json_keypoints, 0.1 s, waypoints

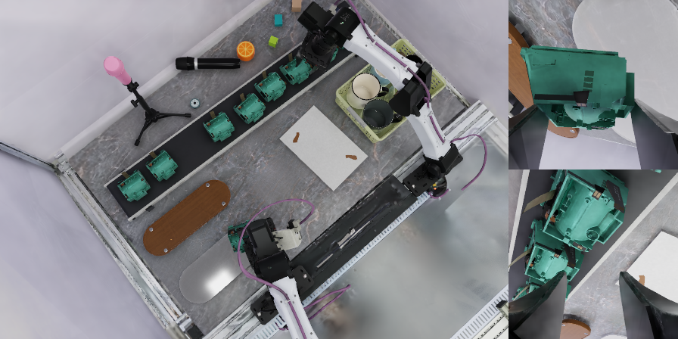R 483 -170 144, 22 5 -98, -88 -42 -21, 44. L 189 290 95, 36 -9 -93, -89 26 -37, 65. Camera 138 300 1402, 15 -12 -98, -62 -78 0
{"right": {"points": [457.5, -175.8, 260.6, 511.8, -156.9, 150.4, 455.0, -183.8, 136.6]}, "left": {"points": [145.5, 301.0, 206.2, 150.9, 301.4, 79.1, 226.3, 279.3, 110.4]}}

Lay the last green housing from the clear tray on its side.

{"right": {"points": [448.8, -179.7, 258.8, 490.8, -157.2, 145.7, 450.4, -187.7, 136.4]}, "left": {"points": [150.3, 292.4, 213.6, 176.0, 271.4, 93.8, 233.2, 267.6, 124.4]}}
